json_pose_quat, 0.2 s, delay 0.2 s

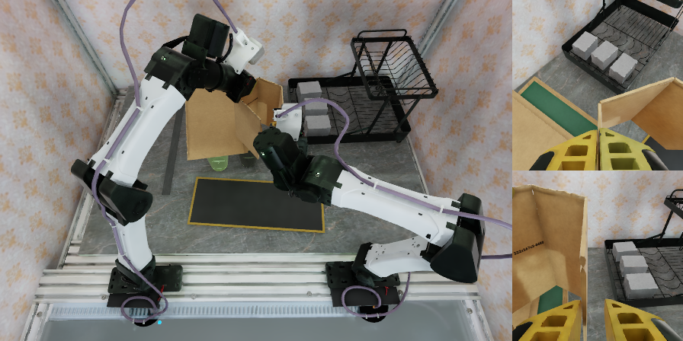R 304 -79 308, 96 -5 -29, -4 -100 2, 18. L 400 1 357, 51 -57 -64, -75 -66 -1, 2. Camera -131 -2 854, 49 -1 -87, -2 -100 0
{"right": {"position": [0.304, -0.079, 0.308], "rotation": [0.022, 0.802, -0.009, 0.597], "gripper": 0.018}, "left": {"position": [0.400, 0.001, 0.357], "rotation": [0.170, 0.825, -0.376, 0.387], "gripper": 0.002}}

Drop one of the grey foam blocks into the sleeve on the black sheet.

{"right": {"position": [0.262, -0.103, 0.310], "rotation": [0.012, 0.810, -0.004, 0.587], "gripper": 0.024}, "left": {"position": [0.397, 0.000, 0.366], "rotation": [0.181, 0.819, -0.375, 0.394], "gripper": 0.000}}
